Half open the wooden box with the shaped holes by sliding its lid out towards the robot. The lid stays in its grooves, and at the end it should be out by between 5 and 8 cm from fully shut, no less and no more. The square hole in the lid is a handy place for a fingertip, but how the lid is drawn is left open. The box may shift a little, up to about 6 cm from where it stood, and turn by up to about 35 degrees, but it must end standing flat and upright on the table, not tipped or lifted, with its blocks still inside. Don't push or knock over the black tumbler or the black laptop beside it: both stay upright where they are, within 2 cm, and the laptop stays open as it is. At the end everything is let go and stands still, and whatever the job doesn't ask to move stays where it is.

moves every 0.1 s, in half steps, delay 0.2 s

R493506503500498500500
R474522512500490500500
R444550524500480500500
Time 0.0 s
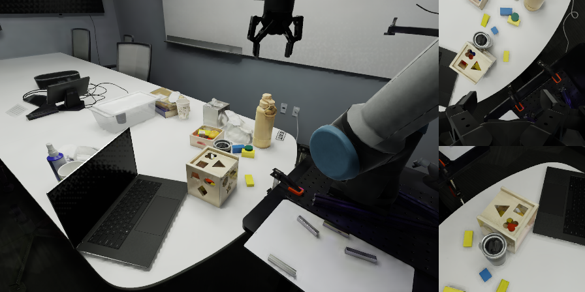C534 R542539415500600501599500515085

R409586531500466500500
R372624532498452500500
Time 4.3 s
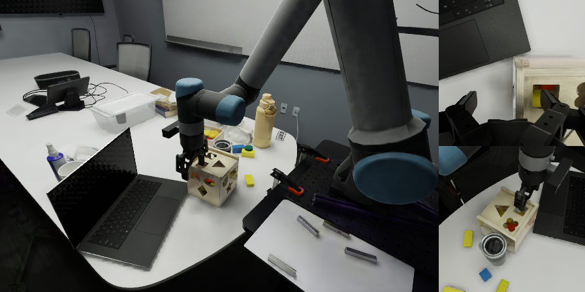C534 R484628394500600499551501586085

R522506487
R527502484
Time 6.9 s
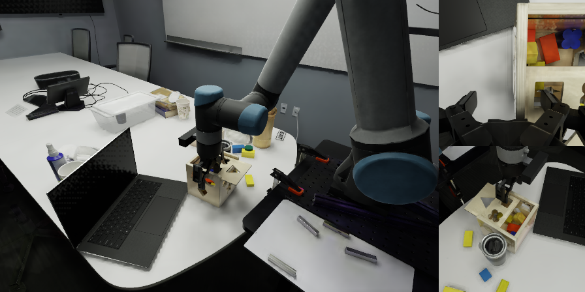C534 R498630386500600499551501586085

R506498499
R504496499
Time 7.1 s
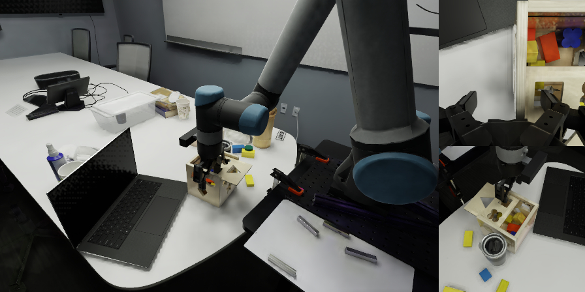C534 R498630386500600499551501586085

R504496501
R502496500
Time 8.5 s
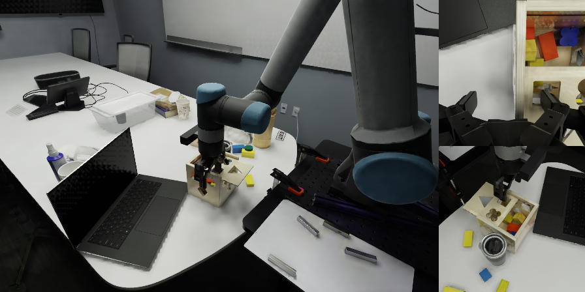C534 R499627385500600500551501586085

R498362502
R500354502
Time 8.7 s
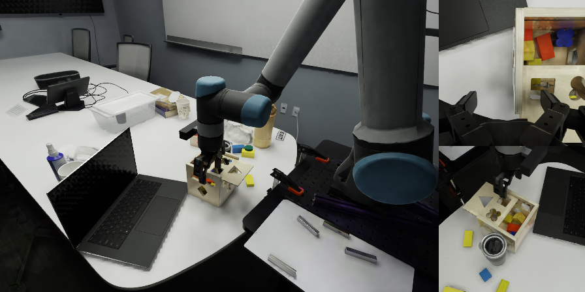C534 R499622386500600500551501586085

R500388500
R500422500
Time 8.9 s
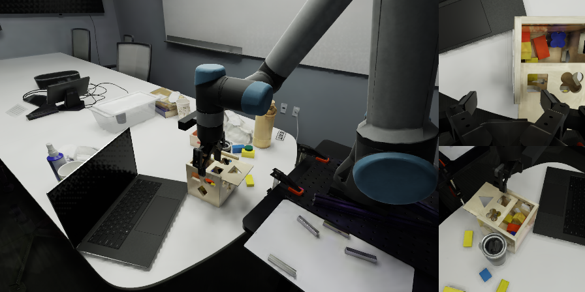C534 R498614386500600500551501586085

R500456500
R500478500
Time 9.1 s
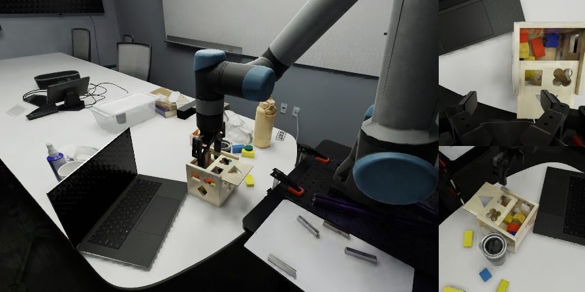C534 R498606386500600500551501586085

R500490500
R500496500
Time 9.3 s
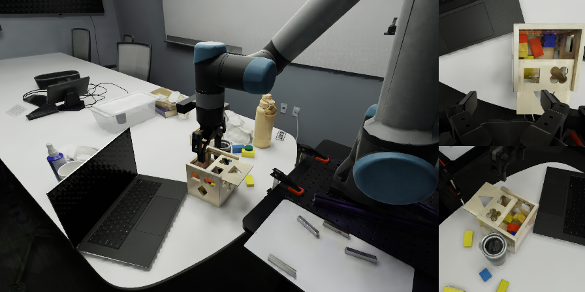C534 R498603386500600500551501586085

hold
hold
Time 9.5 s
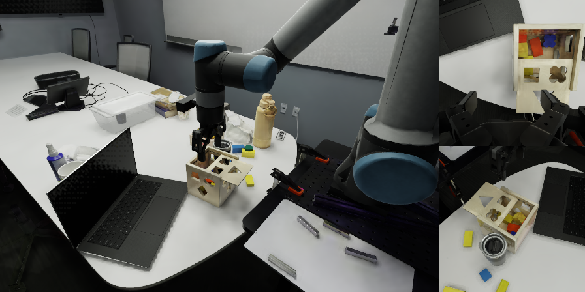C534 R499602386500600499551501586085

hold
hold
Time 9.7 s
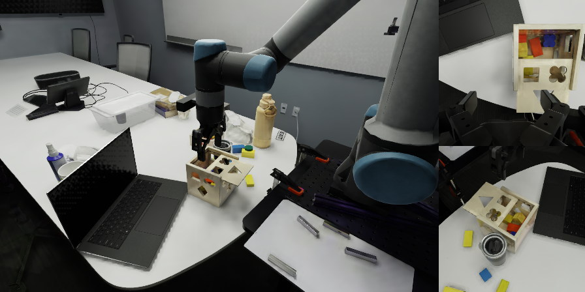C534 R499602386500600499551501586085

hold
hold
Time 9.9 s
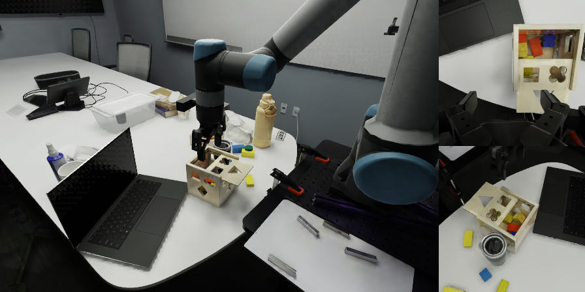C534 R498602386500600499551501586085

hold
hold
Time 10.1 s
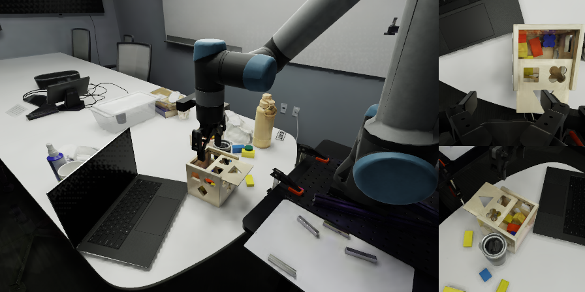C534 R498602386500600499551501586085

hold
hold
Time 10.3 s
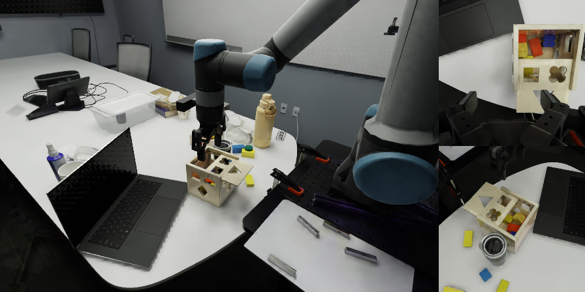C534 R498602386500600499551501586085

hold
hold
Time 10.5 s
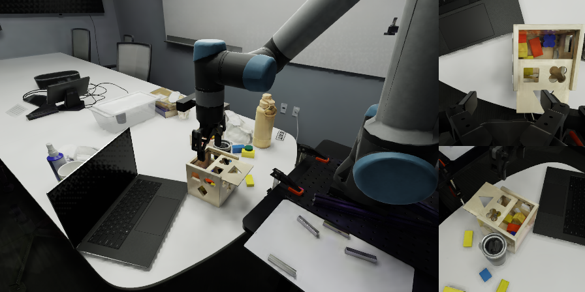C534 R498602386500600499551501586085

hold
hold
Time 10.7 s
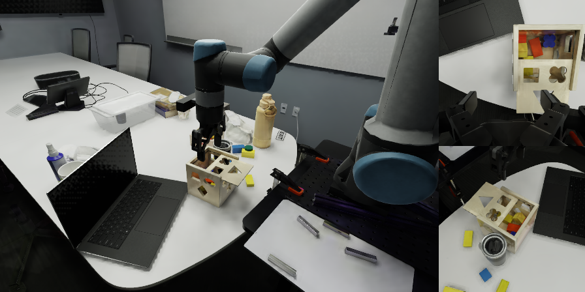C534 R498602386500600500551501586085

done
